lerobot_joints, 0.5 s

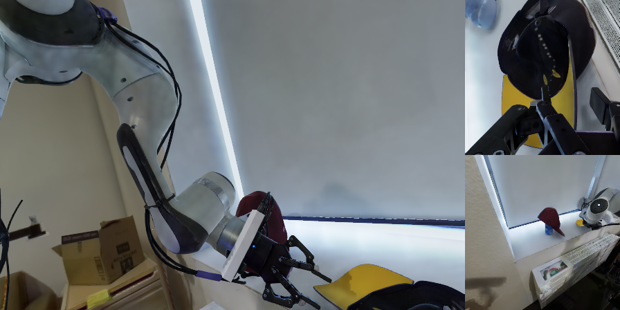R joints -22 22 7 -138 -101 132 36, 458 -266 66, 15 -78 -60, -56 44 -70, 46. Camera 40 -469 362, 79 61 1, 59 -76 -26
{"j1.pos": -22.2, "j2.pos": 22.4, "j3.pos": 6.6, "j4.pos": -138.1, "j5.pos": -101.3, "j6.pos": 132.1, "j7.pos": 36.3, "grip.pos": 53}

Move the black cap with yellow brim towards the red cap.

{"j1.pos": -22.8, "j2.pos": 23.8, "j3.pos": 6.3, "j4.pos": -136.9, "j5.pos": -102.1, "j6.pos": 133.3, "j7.pos": 36.9, "grip.pos": 31}
